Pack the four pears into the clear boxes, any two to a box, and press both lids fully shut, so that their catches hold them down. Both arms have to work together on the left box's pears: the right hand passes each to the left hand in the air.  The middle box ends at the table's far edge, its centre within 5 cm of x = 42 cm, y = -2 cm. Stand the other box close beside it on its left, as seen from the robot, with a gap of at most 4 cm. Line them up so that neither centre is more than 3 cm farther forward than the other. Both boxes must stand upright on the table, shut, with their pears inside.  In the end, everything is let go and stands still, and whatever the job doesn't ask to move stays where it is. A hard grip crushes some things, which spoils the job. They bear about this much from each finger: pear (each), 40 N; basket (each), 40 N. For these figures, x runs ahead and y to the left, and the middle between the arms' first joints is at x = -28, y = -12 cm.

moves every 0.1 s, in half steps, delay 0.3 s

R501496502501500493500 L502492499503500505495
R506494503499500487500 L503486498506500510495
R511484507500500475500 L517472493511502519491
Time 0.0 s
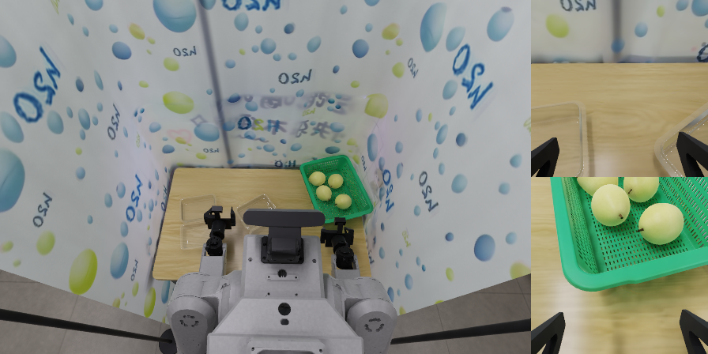C558 R572804373504561580600498497089e564789223 L446802396501533594600500499089e450795236

R517474513501500465500 L524468486515502526491
R516472516501500461500 L537476477517506530491
R516472516500500459500 L544488473517508530491
R516472516501498461500 L549500470512514530491
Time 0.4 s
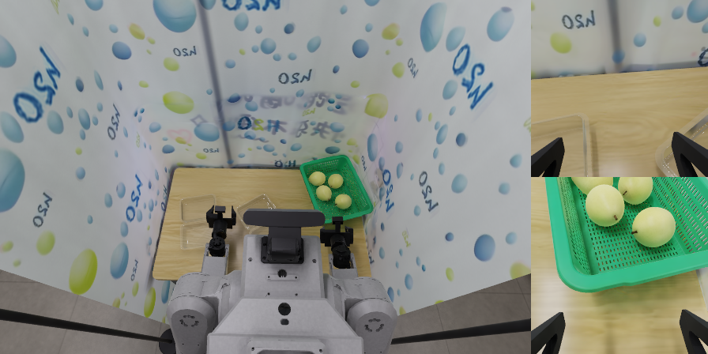C558 R572803373512560579599485496089e566790224 L449797396499526596599511498079e448794235

R516470516501498461500 L551506469511516531491e445480476
R519466526499496466500 L549510470508518530491
R515464535497496474500 L552514470502522529491
R511470556496490489500 L542518476496520525491
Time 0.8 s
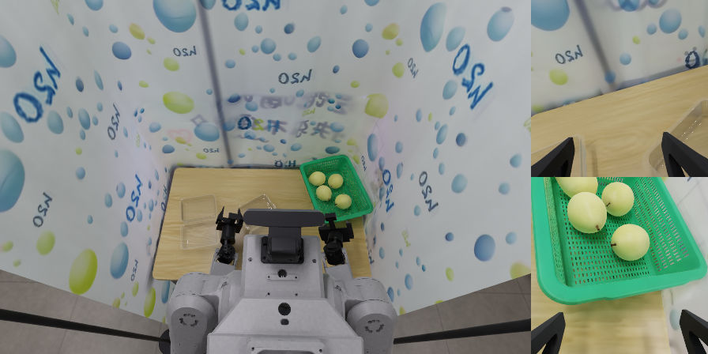C558 R575796376529553579589454498089e571792229 L460793390503513599593535493063e440791229

R512472574496484498500e475538590 L535516480493520520491
R516474576497484499500e505536594 L530514483494518517491
R507488574495482503500 L528512484492516518491
R497504575492478507500 L530516483488516519491
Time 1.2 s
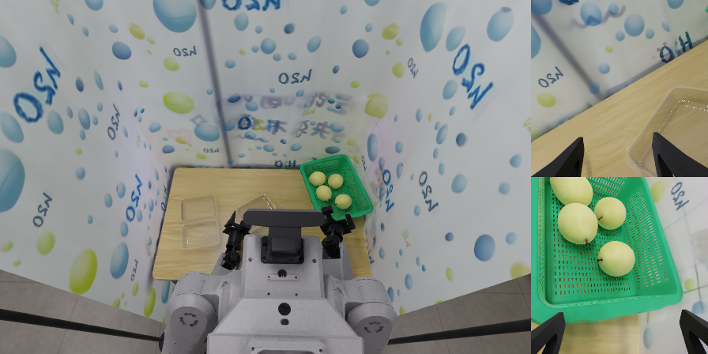C558 R576791385527554580584447508089e564797239 L470796385515515598584550480048e430788228

R502508572491480505500e530518586 L527512487488516516491
R508510571490480506500e515516588 L527510487487516517491
R496516574489476513500 L528512489484518521491
R494514554493480511500 L521506493487512514491
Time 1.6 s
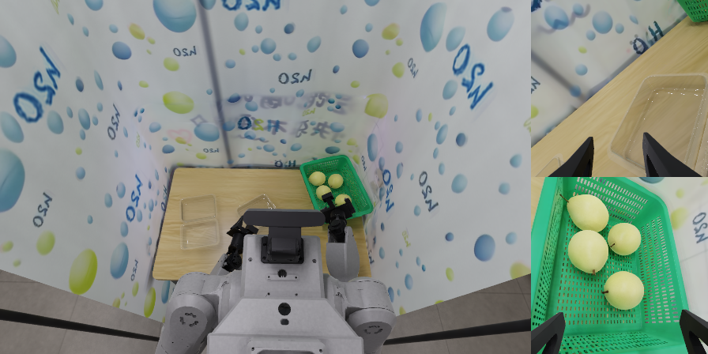C558 R575790398514558580584451521089e569801254 L475799381523523595575557468035e423787229

R508514551492482507500e511504565 L518506495487512517491
R503522554485474511500e508502576 L524514489481516520491
R494532563481472515500 L532514487479518523491
R498520561486474515500 L521512493480514525493
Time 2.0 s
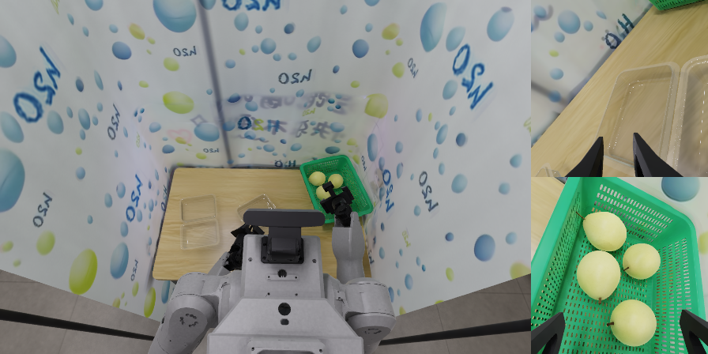C558 R573793410495565576582460540089e574803272 L481802378529538588563562453019e414787235

R508512539492484507500 L513502502490510515495
R511518528493486504500e497498543 L509502504491508512495e495510532
R503524521491484508500e488498539 L510510497486506515500e503512530
R495530524488486511500 L515510494486506512500
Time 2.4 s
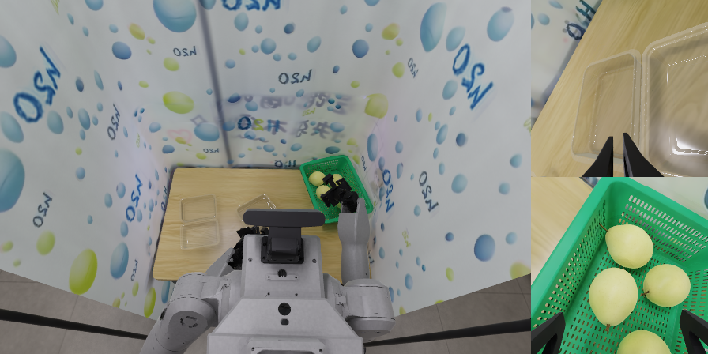C558 R570798420476571566578473557089e577803284 L487805375532553579549562439006e408788243

R497514520494490506500 L511500503492504507500
R505510513497492502500 L505502504493504511500e514512520
R507512508497494502500e491498517 L506508499491506512500e521514516
R507514505495494503500e487500517 L512508498489504509500
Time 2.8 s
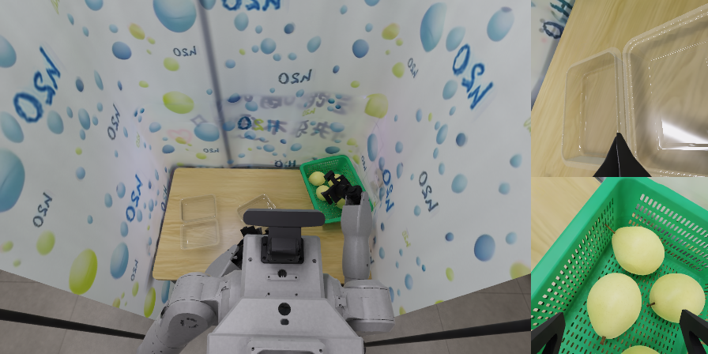C558 R570802424466573559573481566089e577802291 L490808374531562572540560431000e408790249

R505512509496496505500 L512508498489504509500
R501510506 L502502503495502507500e529514502
R504506502 L498504505495502507500e542516492
R504504500 L509512495491502508500
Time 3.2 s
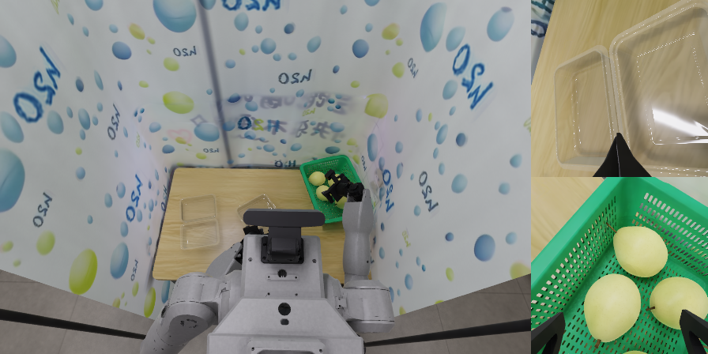C558 R571803425461574555570484570089e577802295 L492809372529570565531557424000e410792253

R504504500 L518512487490504503500
R504504500e488502502 L497500506e512506500
Re488502502 L489496513e515504494
hold
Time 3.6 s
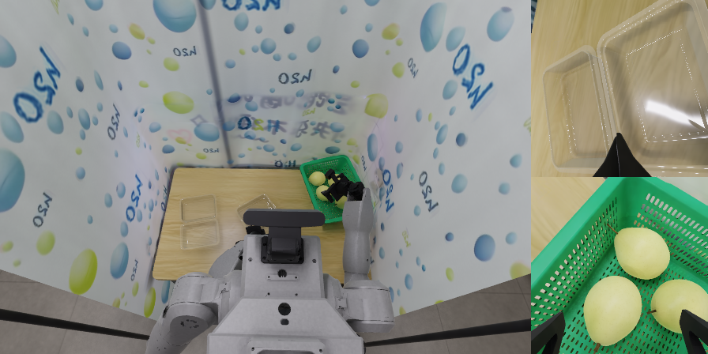C558 R571804426461574555569485570089e577802296 L493811371527574561526556421000e413794255

L507506492
L503506494
L501504497
hold
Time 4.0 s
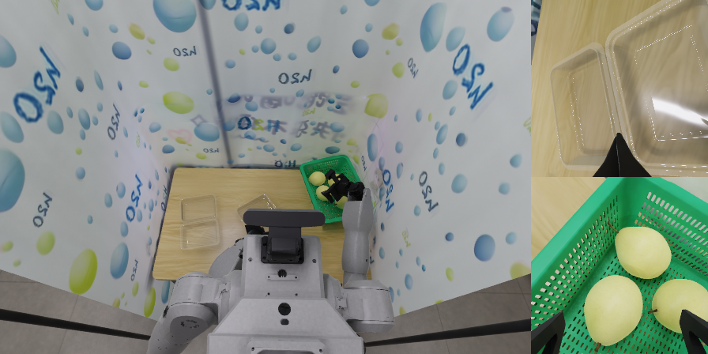C558 R571804425460574554569485571089e575802296 L492810374525574563526557422000e414794255

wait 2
R497520502 L500528500
R494538506 L500556500
R492562507 L499576498e551502448
R491572508 L497576499e557502447
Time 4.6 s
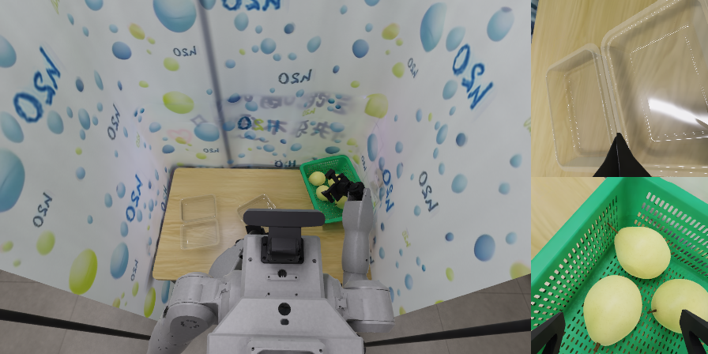C558 R571804426461574554569485571089e575802296 L492811373525574562526557422000e415795254

R490562503 L502556499
R491556500 L496546498
R492554502 L475538509
R492546502 L455522521
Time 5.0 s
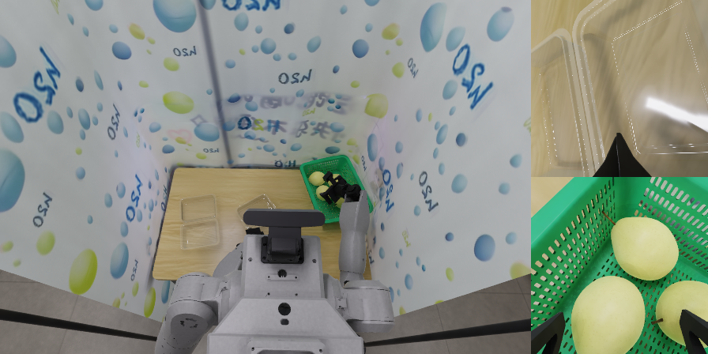C558 R570817428461574555569484570089e571802296 L493826373526575561526555421000e422795247

R495538498 L444510523e486494499
R496518498500500500495 L442504531e482498508
R496506498500500500495 L446504535
R496502498500500500491 L453504534
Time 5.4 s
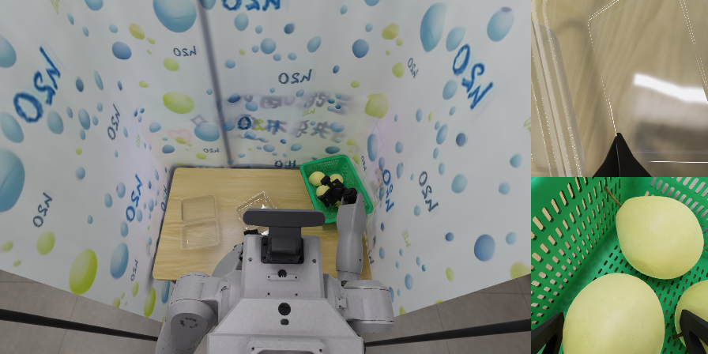C558 R569825430461574555569484570089e569803295 L486830376526574562527556422000e422794246

R498502497498500501491 L449502540
R499502498498500501491 L445496545
R500502500500500500491 L449498543
R502502499500500500495 L467488530
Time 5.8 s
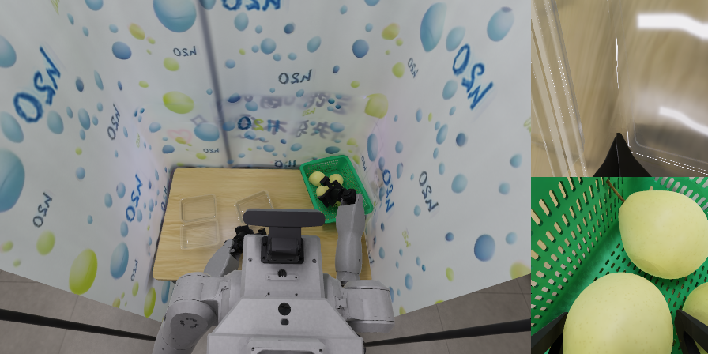C558 R569825430461574555569484571079e569803295 L477831381526575561527555421000e419794248

R502502499500500500495 L482480517
R502502499500500500495 L500456504
R501502497500500500505 L506444499
L505440502
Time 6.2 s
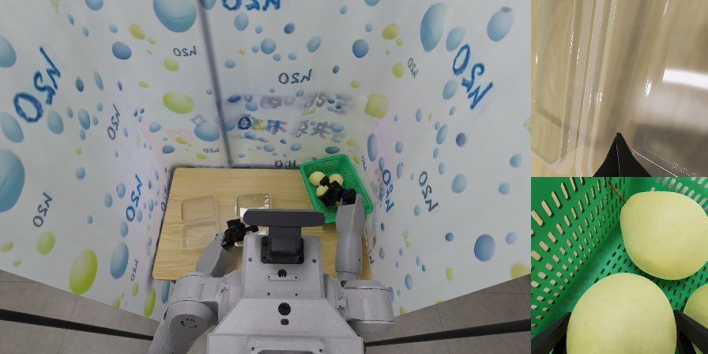C558 R569825429461574555569485571077e569803295 L469830388525575562526556421000e415794253

L502454503
L501464502
L500468504
L498472505
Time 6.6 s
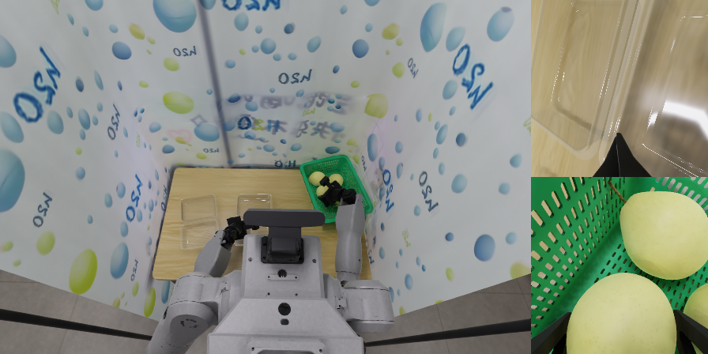C558 R569825429461574555569485571077e569803295 L470822386526575561527555421000e414794254

L498476505
L498478504
L498480504
L498480504
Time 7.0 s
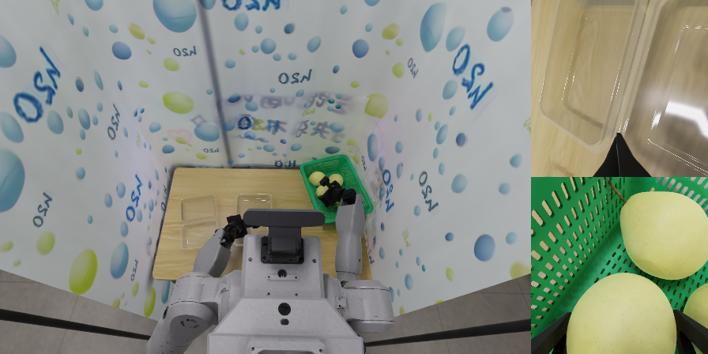C558 R569825429461574555569484571077e569803295 L471817386526575561527555421000e413794255

L498480505
L498484505
L497490506
L498494504
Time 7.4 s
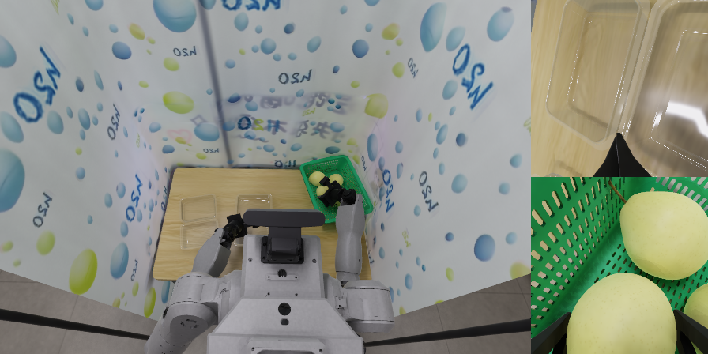C558 R569825429461574555569484571077e569803295 L471814386526575561526555421000e412794256

L498496504
L498496504
L498496504
L498496504
L498496501
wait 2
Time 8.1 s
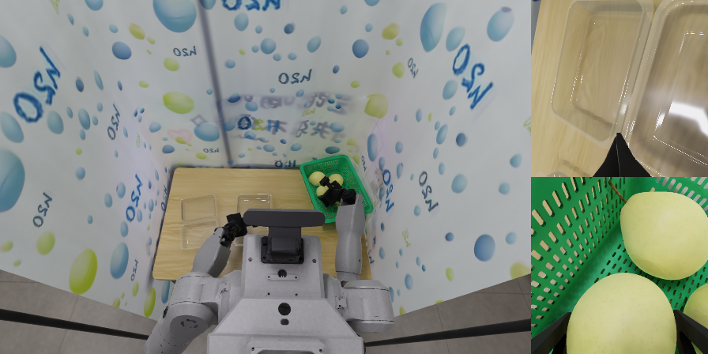C558 R569825429461574555569484571077e569803295 L471813386526575561526556421000e412794256

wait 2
R497482499499498503500 L500494500503504498509
R495462498498494505500 L501486502509508495509
R490438499499490510500 L503476505514514492524
R492414507504490511500 L508476502516516491519
